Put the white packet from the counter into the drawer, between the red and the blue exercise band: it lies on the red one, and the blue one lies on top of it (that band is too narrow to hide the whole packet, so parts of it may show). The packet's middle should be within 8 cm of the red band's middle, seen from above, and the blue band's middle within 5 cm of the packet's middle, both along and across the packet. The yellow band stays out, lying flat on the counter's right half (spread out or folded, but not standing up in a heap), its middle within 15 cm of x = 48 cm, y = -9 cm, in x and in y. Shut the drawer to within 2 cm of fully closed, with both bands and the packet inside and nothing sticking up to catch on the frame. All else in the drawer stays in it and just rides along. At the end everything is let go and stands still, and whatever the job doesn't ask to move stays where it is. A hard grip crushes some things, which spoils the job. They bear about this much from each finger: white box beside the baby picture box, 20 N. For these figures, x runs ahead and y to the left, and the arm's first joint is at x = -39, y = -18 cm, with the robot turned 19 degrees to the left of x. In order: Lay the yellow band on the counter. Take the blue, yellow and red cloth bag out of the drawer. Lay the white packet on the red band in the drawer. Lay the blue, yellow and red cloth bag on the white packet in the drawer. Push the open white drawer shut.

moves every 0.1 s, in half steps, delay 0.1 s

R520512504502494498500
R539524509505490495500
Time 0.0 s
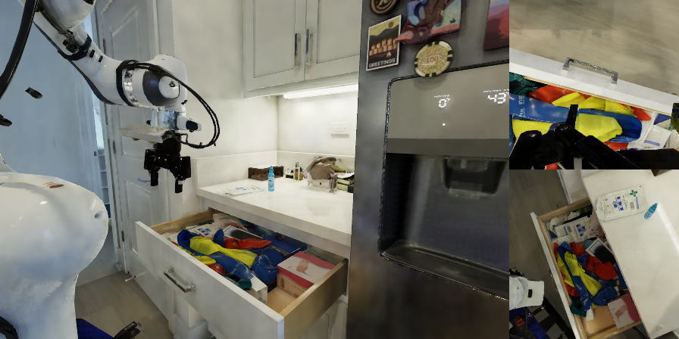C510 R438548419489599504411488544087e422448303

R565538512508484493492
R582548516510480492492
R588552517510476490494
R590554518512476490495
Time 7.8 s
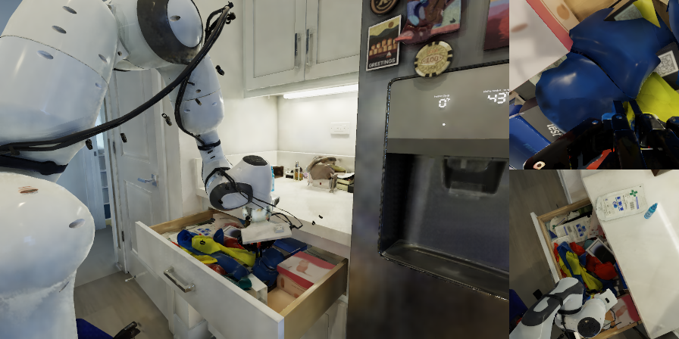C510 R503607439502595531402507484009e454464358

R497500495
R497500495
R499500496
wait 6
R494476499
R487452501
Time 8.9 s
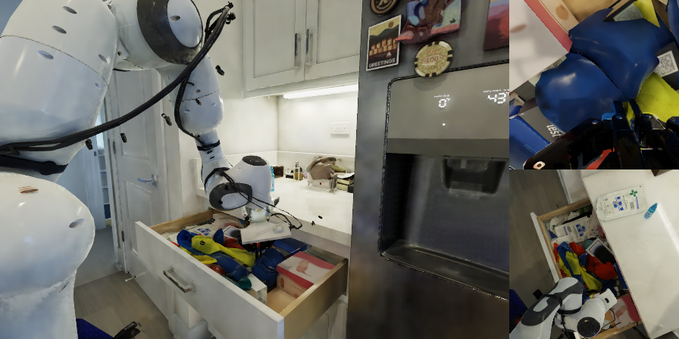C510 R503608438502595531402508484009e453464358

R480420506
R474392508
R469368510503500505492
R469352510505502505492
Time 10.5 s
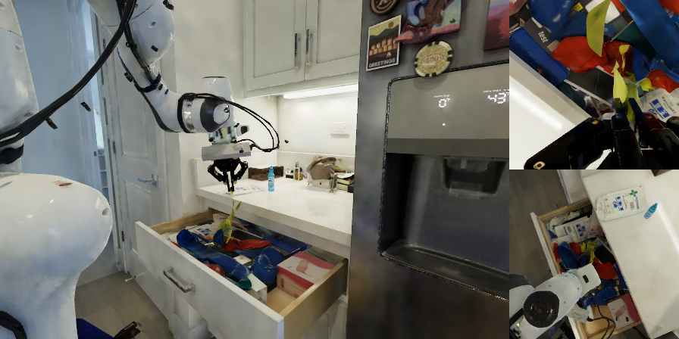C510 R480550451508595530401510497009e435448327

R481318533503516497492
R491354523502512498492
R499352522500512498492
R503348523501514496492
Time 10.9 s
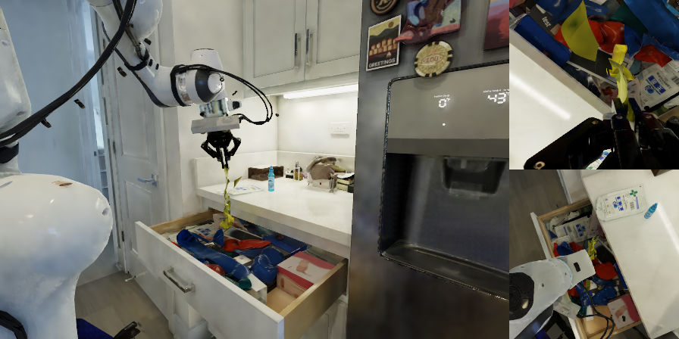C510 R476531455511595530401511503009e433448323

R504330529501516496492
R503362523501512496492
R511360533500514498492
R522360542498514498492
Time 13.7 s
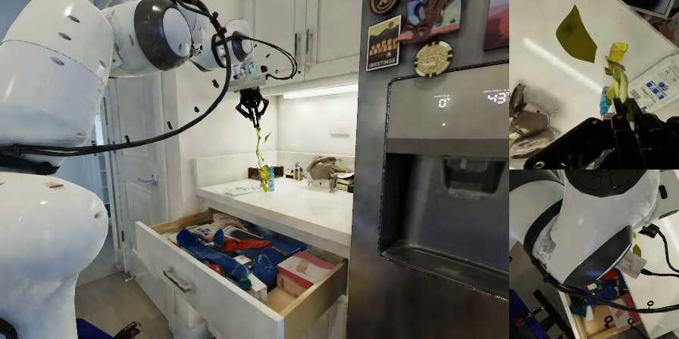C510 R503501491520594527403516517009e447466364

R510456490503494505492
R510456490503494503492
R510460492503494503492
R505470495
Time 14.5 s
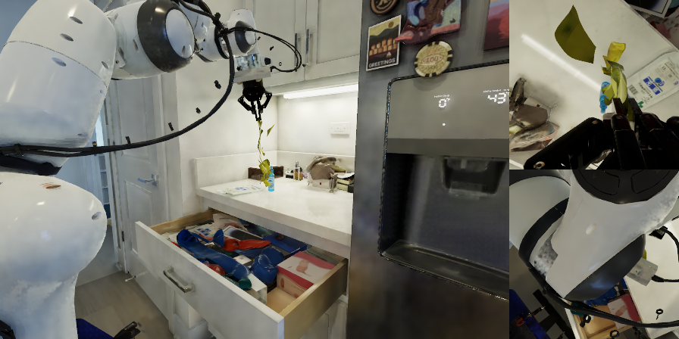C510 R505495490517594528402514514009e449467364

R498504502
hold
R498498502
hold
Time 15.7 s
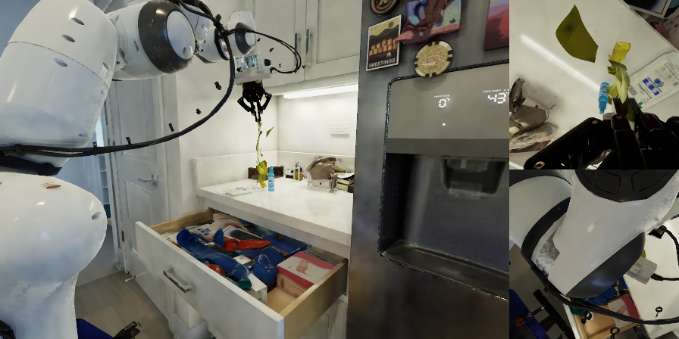C510 R504495490517594528402513514009e449467365

hold
hold
hold
hold
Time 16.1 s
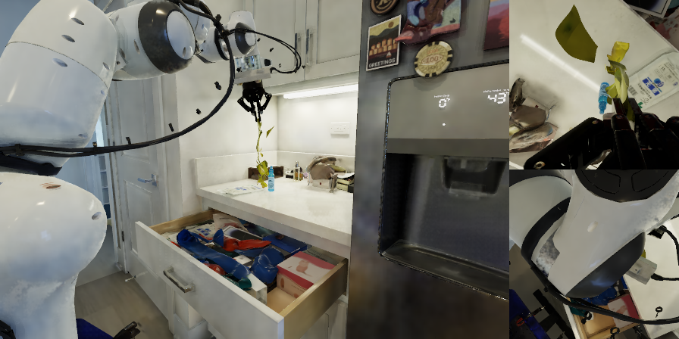C510 R504495490517594528402513514009e449467365

hold
hold
hold
hold
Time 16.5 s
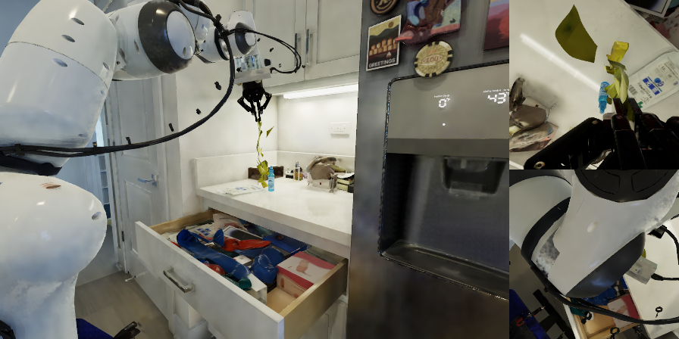C510 R505495490517594529402513514009e449467365

hold
hold
hold
hold
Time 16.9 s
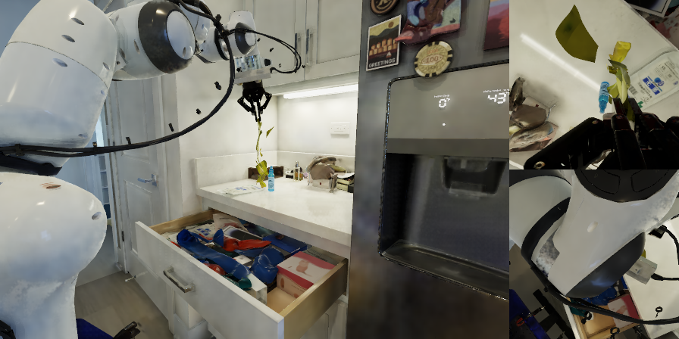C510 R505495490517594529402513514009e449467365

hold
hold
hold
hold
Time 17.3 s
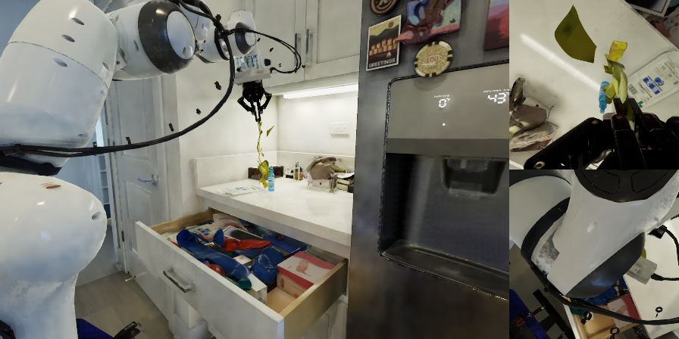C510 R505495490517594529402513514009e449467365

hold
hold
hold
hold
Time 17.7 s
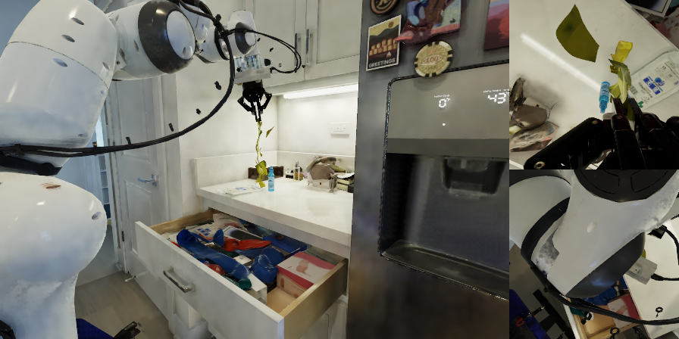C510 R505495490517594529402514515009e449467365

hold
hold
hold
hold
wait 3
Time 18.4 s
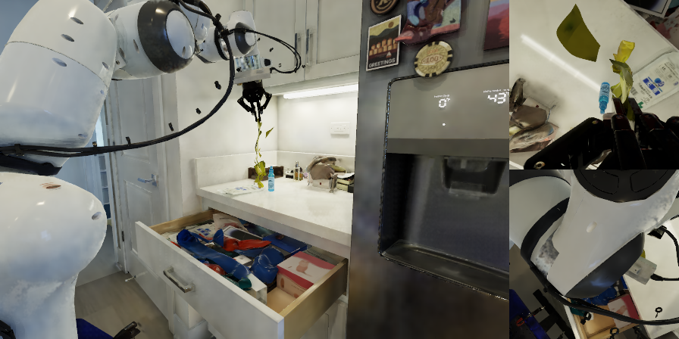C510 R505495490517594528402514514009e449467364

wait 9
R517514496
R535528491
R556544486
R572554481
R566550480
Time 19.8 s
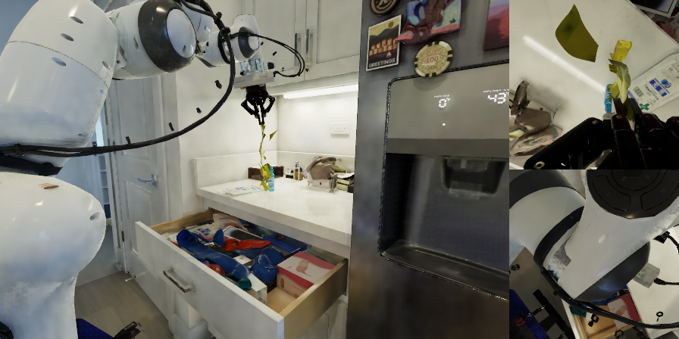C510 R511500489518594528402514517009e450467364

R566550480500496498492
R565550482
R561548483
R565550482502494498492
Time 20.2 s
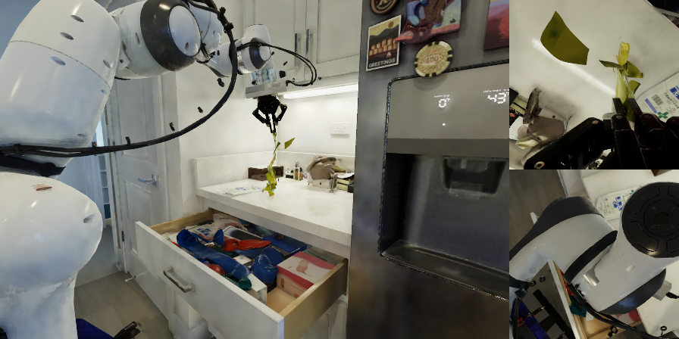C510 R521508486520594528403516518009e453467363

R569552483502496498492
R567550484502496498492
R571552485503496497492
R574554488503496497492
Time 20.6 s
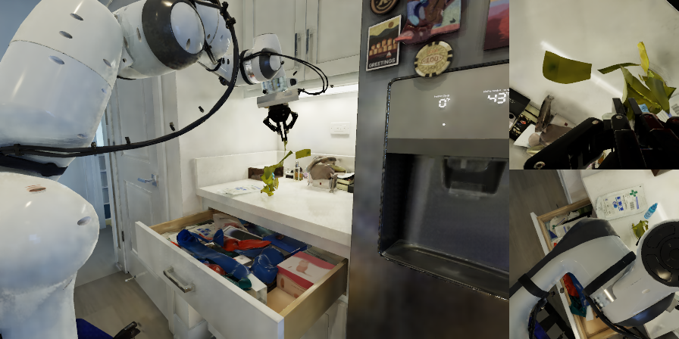C510 R531515483523593529403518518009e455467362

R572552489503496497492
R575556492
R579560493503496497492
R577558496503496497492
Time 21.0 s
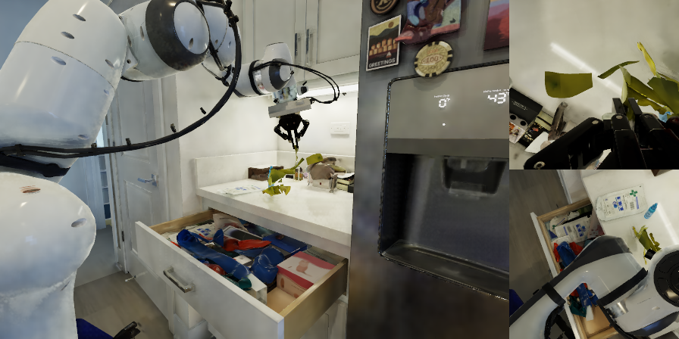C510 R542522480525592529404520519009e458468361

R577560496503496495492
R577562496505496495492
R572560498505496495492
R575562496503496495492
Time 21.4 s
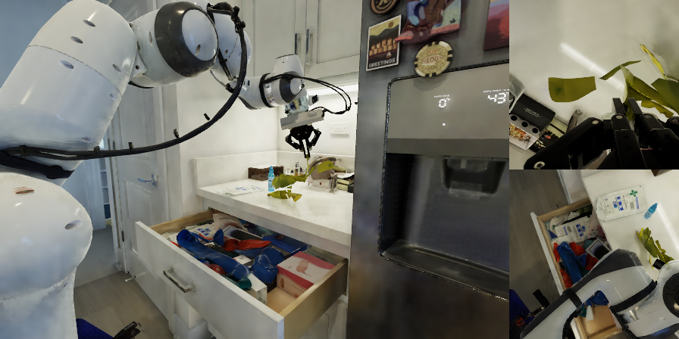C510 R552531479529591530405523520009e462471363

R577564496503496495492
R574562498503496495492
R576566498503498495492
R578570499503498495492
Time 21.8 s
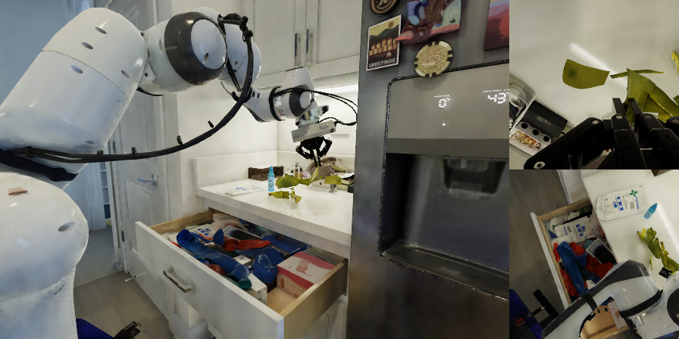C510 R562539477532589531406526521009e465474364

R574566500503498495492
R575568502503496495492
R579570505504496493492
R566556508503496495492
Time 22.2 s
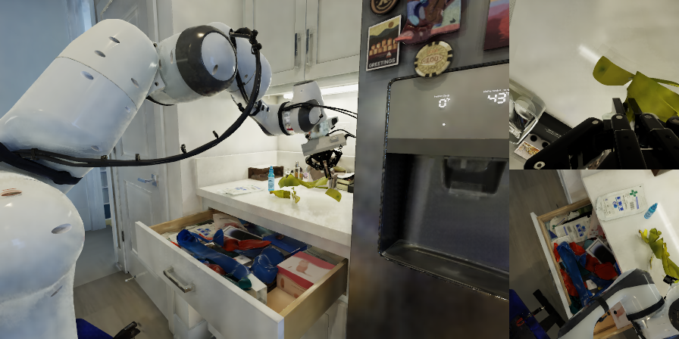C510 R571549474535588532407529522009e470479365

R569558513504496493492
R570562516502496492492
R562552516501496494492
R564556514501496494492
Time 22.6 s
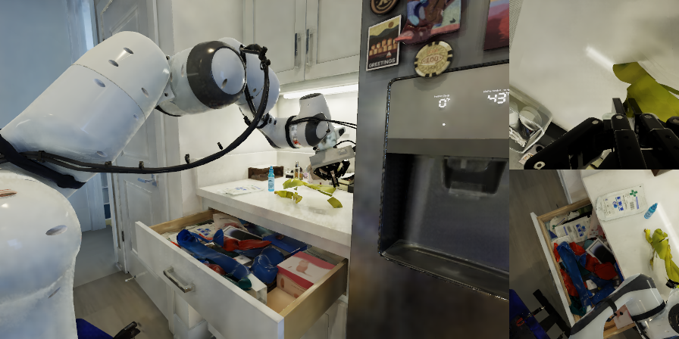C510 R578558474537587533408531523009e473484367

R562554516501496494492
R554544514501496494492
R548548513
R543550510
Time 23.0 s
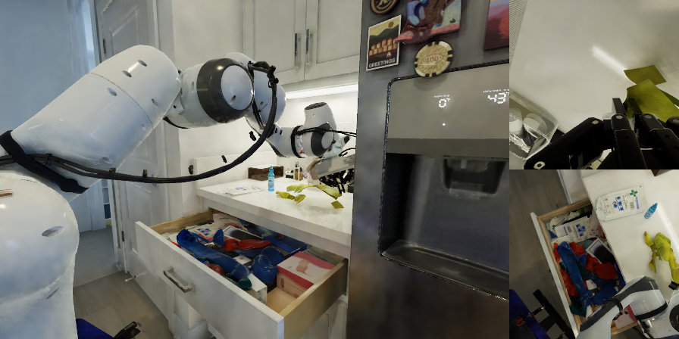C510 R583563474539586533408533523009e476490369

R543544511
R538534513
R536526514
R532522513
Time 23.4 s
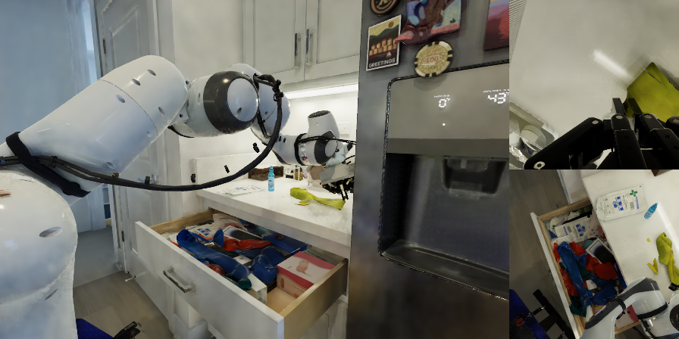C510 R586569474539586532409533523009e478494370

R530522513
R528524512
R528526512
R526522512
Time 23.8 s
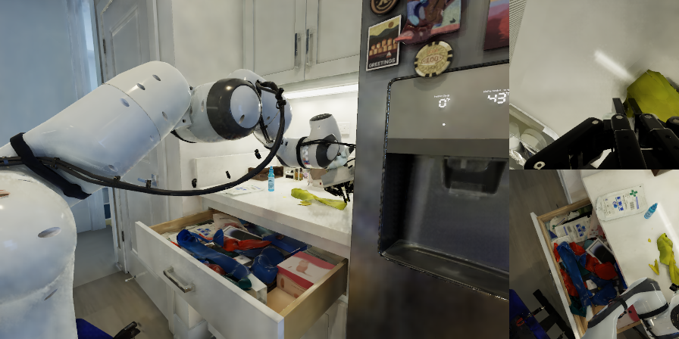C510 R588571474540586532409533523009e480497371

R524516511
R520512511
R518508510
R516508510
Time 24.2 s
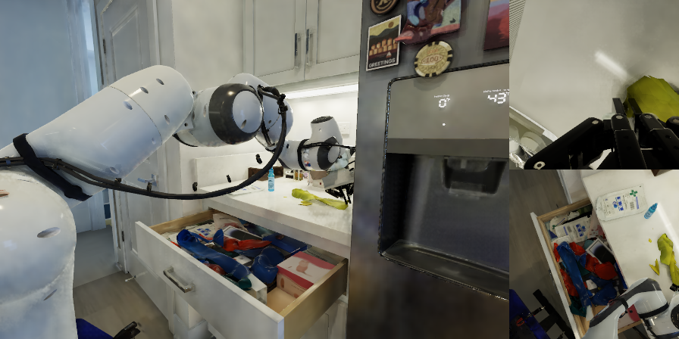C510 R589572475540586532409534523009e480499371

R516508510
R516504510
R512498509
R508490508
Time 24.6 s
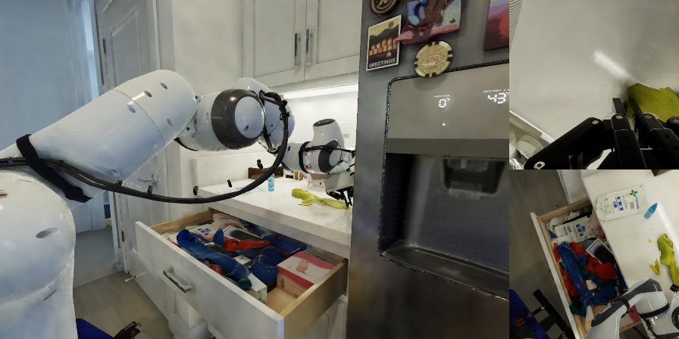C510 R590574475539586534408534522009e481501371

R503492505
R500492502
R498492500
R498494498
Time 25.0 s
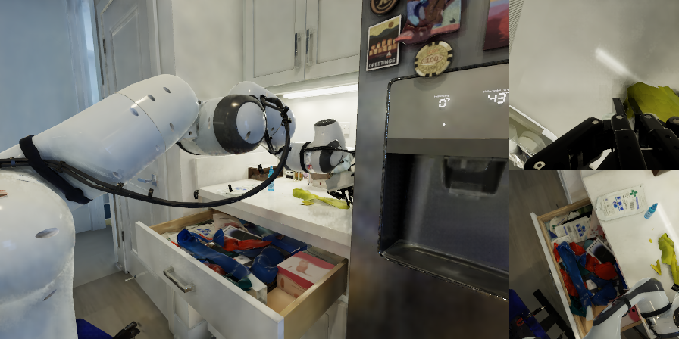C510 R591573476539585534408534521009e482503372

R498496498
R497498495
R499500496
R499500496
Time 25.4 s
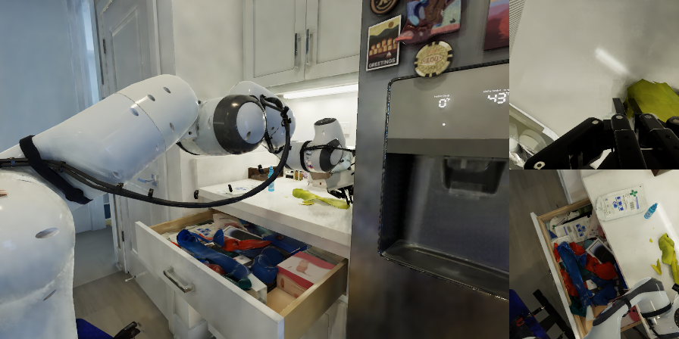C510 R591573476539585534408534522009e482503372

R497500495
R497500497
R497500497
R497500497
R497500497
R497500497
R497500497500500502523
R497500497500500502523
R497500497500500502522
R497500497500500500513
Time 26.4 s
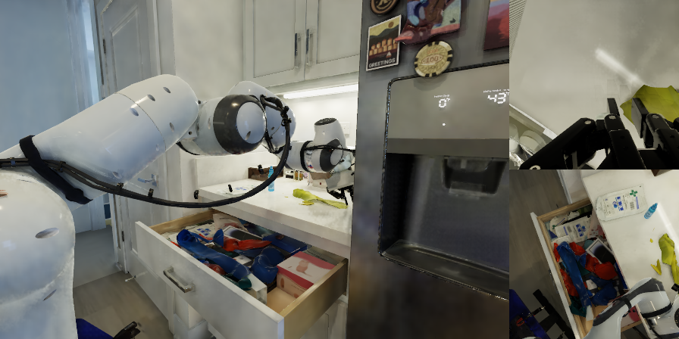C510 R591573476539586534408533522028e482503372

hold
hold
hold
hold
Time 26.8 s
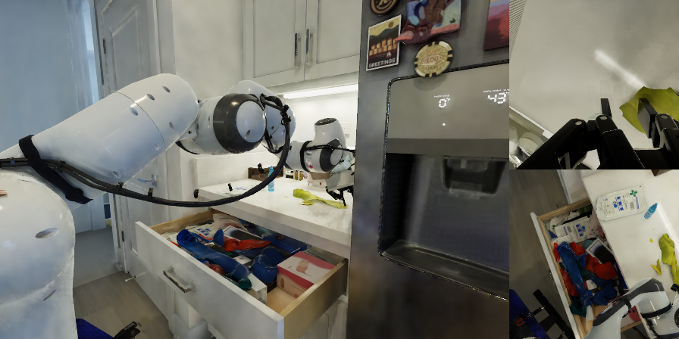C510 R591573476539586534408533522032e482502372

hold
hold
R501500504
R503500505
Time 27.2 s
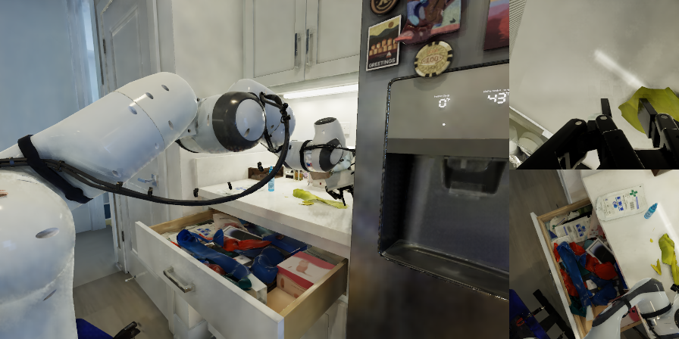C510 R590573475539586533408533521032e481502371

R503500503
R503498503
R503500503
hold
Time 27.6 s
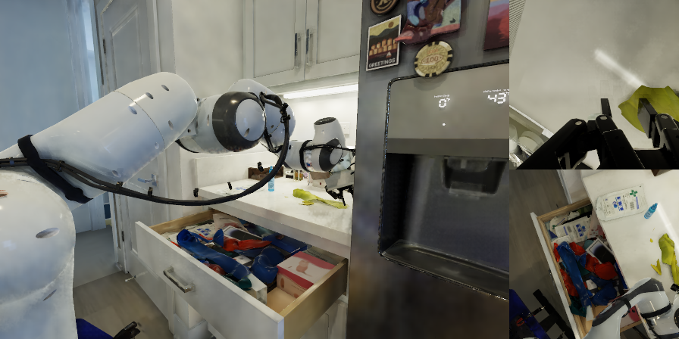C510 R590573476539586534408533522032e481501372

R491480502500500500505
R479458503500500500505
R460426504500500500511
R445400500500502502508
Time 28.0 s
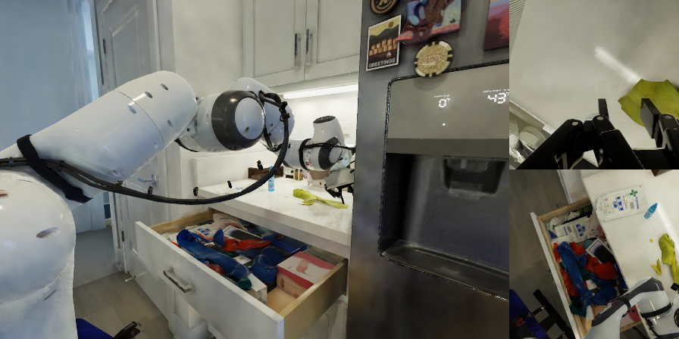C510 R589569477539585535408534521039e480498371

R421396495499506504512
R403404487496510507506
R390440480495518511500
R385470473495524515500
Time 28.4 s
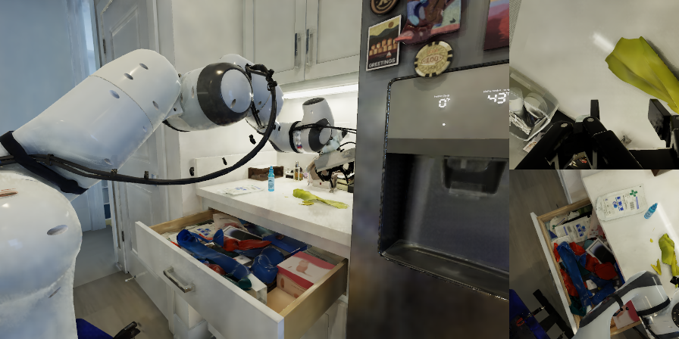C510 R578553480540584537409533524050e473487370

R386494471494528517500
R417504469493522513500
R419506470495522513500
R416506471495524513500
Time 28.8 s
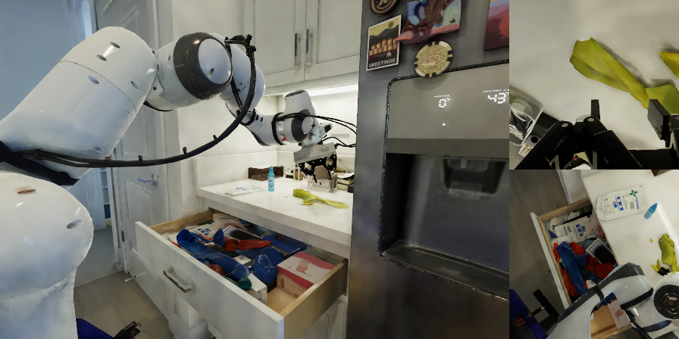C510 R564552480538587533410527533050e464478368

R406504473495526513500
R421502478495522511500
R416500479495522511500
R415500479495524511500
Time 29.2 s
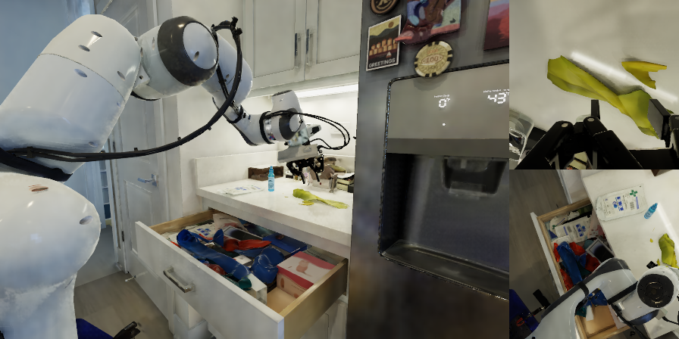C510 R552553479536589530412521543050e458473367

R407500477495526513500
R424498481495520511500
R422496481496522509500
R418496480496524509500
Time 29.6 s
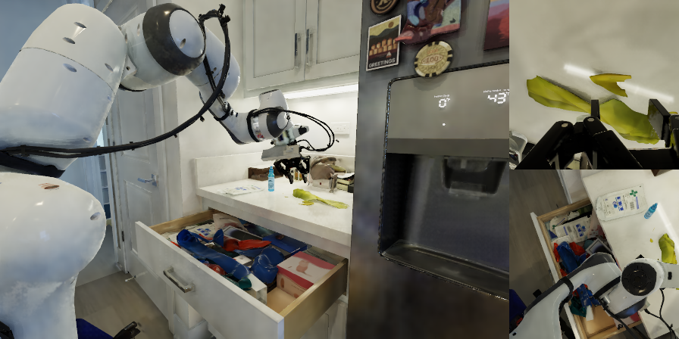C510 R540554478533590527416516551050e453469365

R408498480497526512500
R424498483496520509500
R424496483496520509500
R422496481496524509500
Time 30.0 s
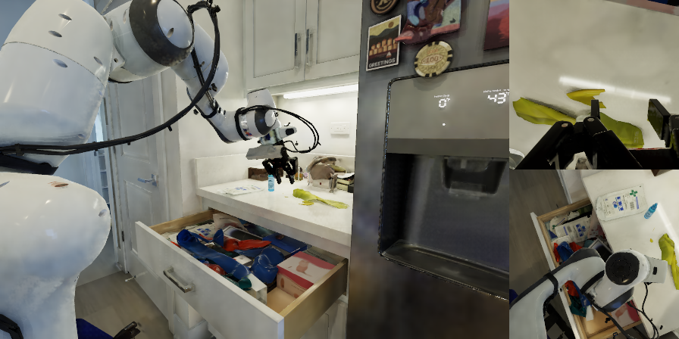C510 R528554478531592524420511559050e448466363

R412496483495526511500
R428496484496520509500
R425494486496522507500
R422494483496524509500
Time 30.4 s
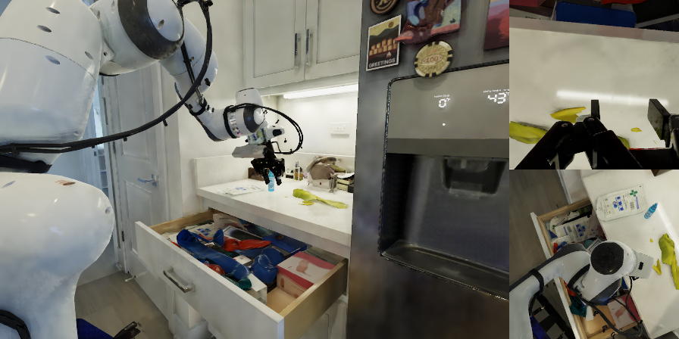C510 R516555478527594522426506567050e444463361

R411496484496526509500
R429494486496520507500
R427492486496522507500
R425494486496524507500
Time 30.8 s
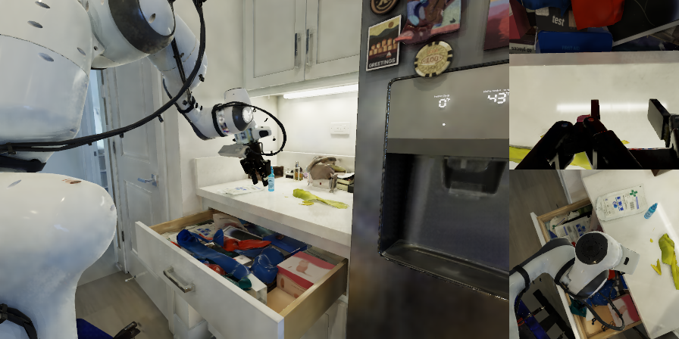C510 R504556477524595520433501574050e441461360

R413494485496526509500
R431492487496520507500
R429498486496522507500
R425504487496524507500
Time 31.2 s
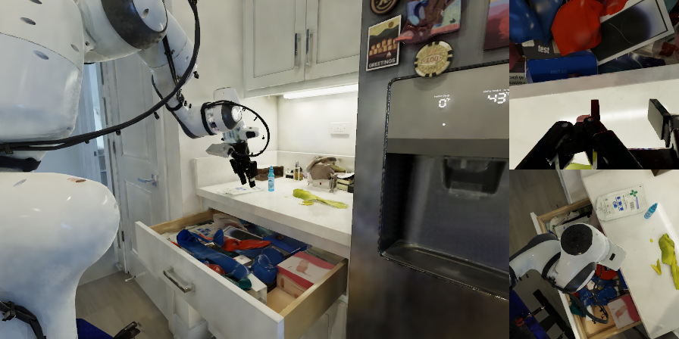C510 R493556477521596518441498581050e438460358

R414508489498528510500
R430506491497522505500
R430516491497522503500
R432528491497526503500
